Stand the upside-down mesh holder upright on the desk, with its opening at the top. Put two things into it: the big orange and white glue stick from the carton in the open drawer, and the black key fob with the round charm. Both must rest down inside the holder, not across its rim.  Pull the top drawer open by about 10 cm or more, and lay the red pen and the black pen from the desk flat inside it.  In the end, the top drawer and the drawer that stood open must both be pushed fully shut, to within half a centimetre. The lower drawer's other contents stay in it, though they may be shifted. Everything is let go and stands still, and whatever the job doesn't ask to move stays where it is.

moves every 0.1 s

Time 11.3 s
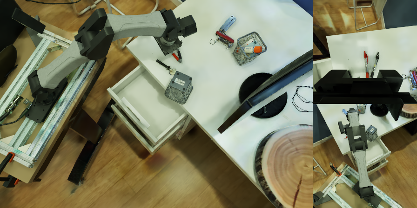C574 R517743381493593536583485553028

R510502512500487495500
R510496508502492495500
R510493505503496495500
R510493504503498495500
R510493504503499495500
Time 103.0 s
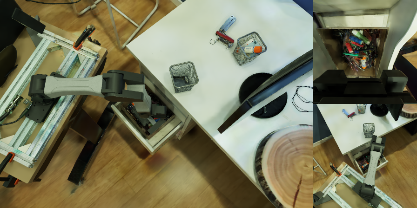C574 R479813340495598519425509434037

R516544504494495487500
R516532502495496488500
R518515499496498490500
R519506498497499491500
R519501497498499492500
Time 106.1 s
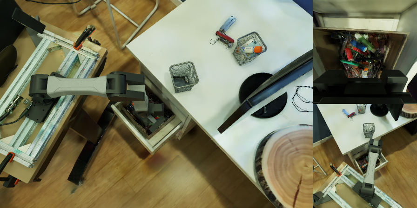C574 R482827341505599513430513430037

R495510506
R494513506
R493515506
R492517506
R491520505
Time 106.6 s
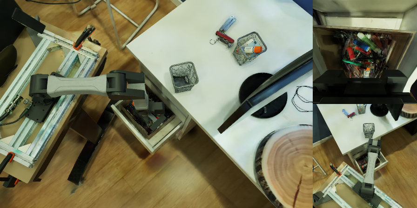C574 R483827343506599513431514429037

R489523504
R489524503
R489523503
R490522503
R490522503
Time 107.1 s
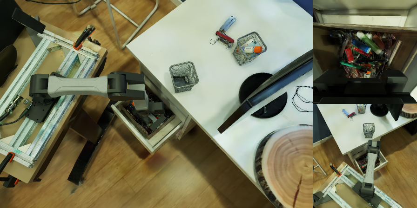C574 R483832344507599513431515429037

R489522503
R487522503
R486522503
R485524503
R500500500500500500500
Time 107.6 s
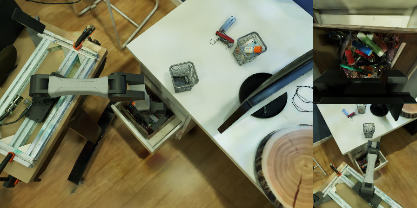C574 R484833344506599513430514430037

R500500500500500500500
hold
hold
R499501500500500500463
R499501500500500500463
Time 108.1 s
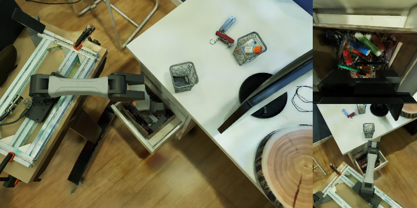C574 R483833343503599511430510429013

R502501503501500498476
R508501506503500496500
R507501506503500496500
R507501506503500496500
R507501506503500496500
R507501506503500496500
R507501505503500496500
R507501505503500497500
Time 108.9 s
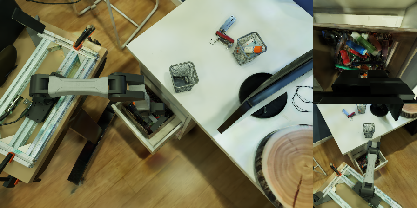C574 R482833343503599511430510429000

R506501505503500497500
R506501505502500497500
R506501505502500497500
R506501505502500497500
R506501505502500497500
R510496507503500494522
R515491508504501491522
R503490509505501494535
R488489506504501499515
R487491504503501501509
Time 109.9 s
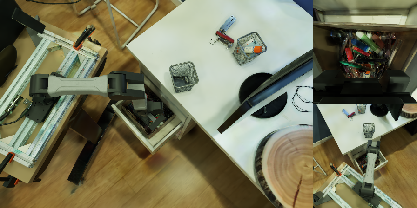C574 R482831345510599514431517430040

R490495503
R497497502
R500496501
R499496501
R497496501
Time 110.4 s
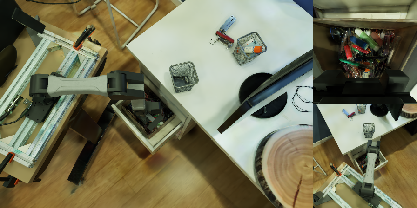C574 R481831345510598515431518430039

R497497501
R496498500
R495499500
R494500500
R494500500
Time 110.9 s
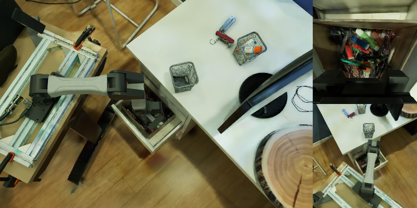C574 R481830345510598516430518431039

R495500499
R497500500
hold
hold
hold
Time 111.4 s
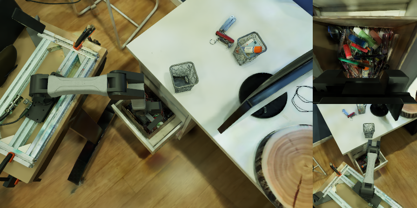C574 R480830345508598516430517431039

hold
R500503501
R499505501
R498508502
R498509502
R499512502
R499515502
R499518501
R495521501
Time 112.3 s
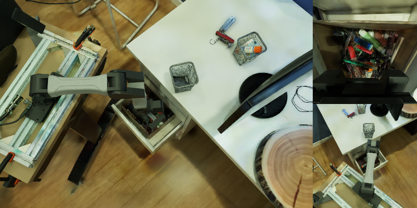C574 R484830346511598516431519431039

R488524500
R483526500499500504500
R483526500499499504500
R484525500499500504500
R485525500499500503500
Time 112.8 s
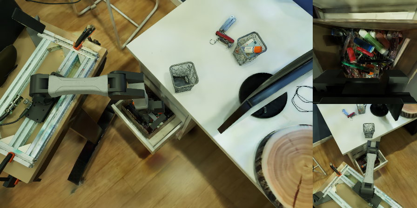C574 R484833347509598516430518431039

R500500500500500500500
hold
hold
R501502500
R504501500500500499461
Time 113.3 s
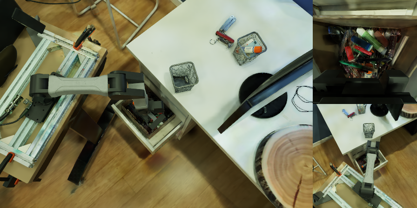C574 R483833347507598516430516431032

R505501501500500499461
R504501501500500499475
R504501500
R504501500
R504501500
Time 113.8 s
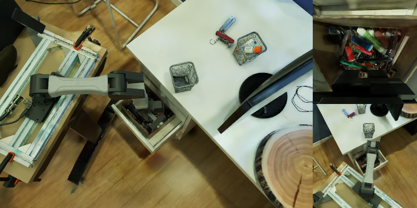C574 R483833347508598516430517430000

R504501500
R502502500
R499502499
R496502499
R495503499
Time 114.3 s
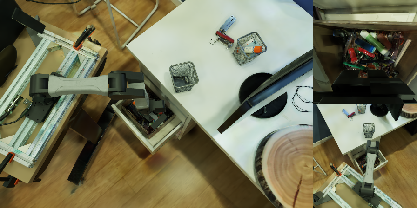C574 R485832347509598516430518431000

R495502499
R495502499
R495502499
R495502499
R496502500
R496502499
R496502499
R496502500
R496502500
R496502500
R496502499
R496502500
R496502500
R496502499
R497502499
R498501500
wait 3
R500496500500500499518
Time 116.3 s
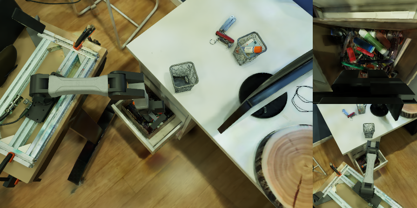C574 R484833347509598516430517431001

R501493499500500498518
R496493498500500498526
R493494496499499499510
R487495494499499501519
R483496492498499503510
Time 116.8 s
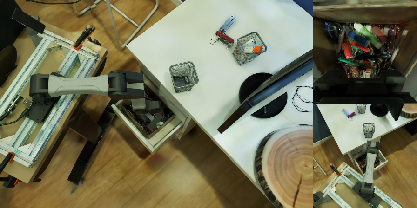C574 R480833347508598517430518431034

R496495492498499500506
R507493494498499497500
R509493495498499497500
R509493495498499497500
R509493494498499498500
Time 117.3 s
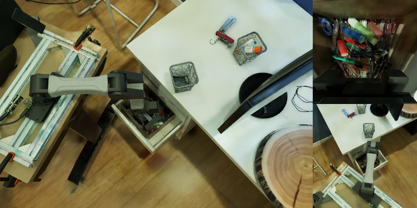C574 R477833347507598517429517431039

R508493494498499498500
R508493495498499498500
R509494495
R510495496
R509496497
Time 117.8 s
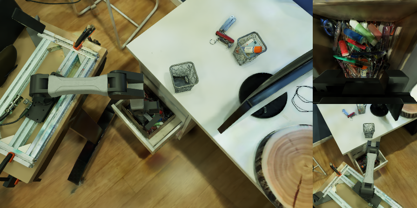C574 R477832346507598517430517430039

R507497499
R504498500
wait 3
R498502501
R496503500
R495504500
R495506500
R495508501
R496510501
R496512501
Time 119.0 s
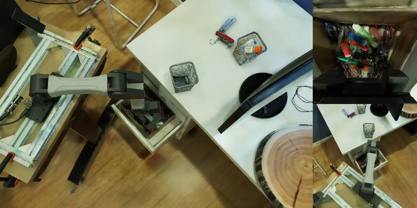C574 R479831346508598516430517430039

R497514502
R496517502
R492520503
R486522503500500504500
R483522503500500505500
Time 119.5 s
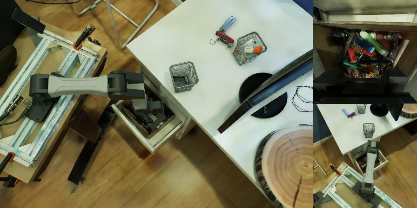C574 R485832346512598516431520430039

R480520502500500505500
R480519501500501504500
R480519501500501504500
R480519501500500503500
R480519501500500503500
R481519501500500503500
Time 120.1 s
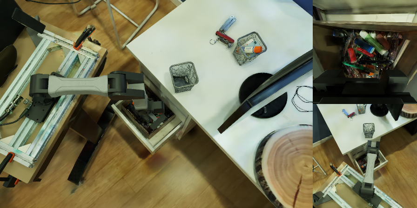C574 R485833346511598516431519430039

R481519501500500503500
R481518501500501503500
R481518501
R480518501
R489510501500500502500
R497502500500500501500
R493503500
R489505500
R488505500
R485506500
R482507500500500502500
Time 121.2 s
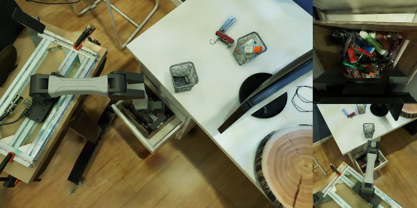C574 R485833346511598516431519430039

R480507500
R478508500500500504500
R478508500500500504500
R478508500500500504500
R479508500500500504500
